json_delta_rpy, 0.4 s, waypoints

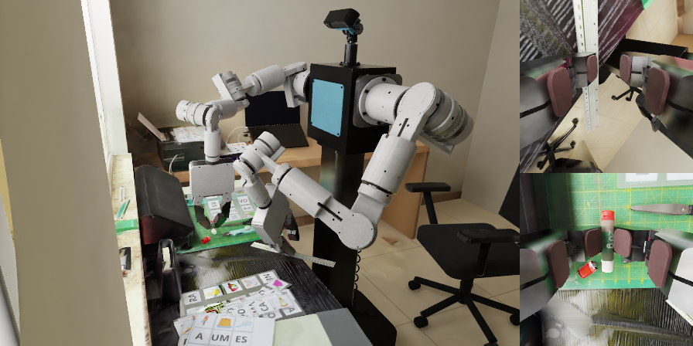R 498 -89 41, 0 -21 -98, -100 7 -1, 17. L 260 125 27, -49 -32 -81, -58 -57 58, 44. Camera 752 1148 711, -32 -88 -34, -94 34 0

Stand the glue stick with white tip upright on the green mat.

{"right": {"position": {"x": 1.2, "y": -1.0, "z": 1.4}, "rotation": {"roll": 3.2, "pitch": -0.1, "yaw": -0.5}}, "left": {"position": {"x": -0.2, "y": 0.2, "z": -0.3}, "rotation": {"roll": 0.0, "pitch": 0.1, "yaw": 0.1}}}
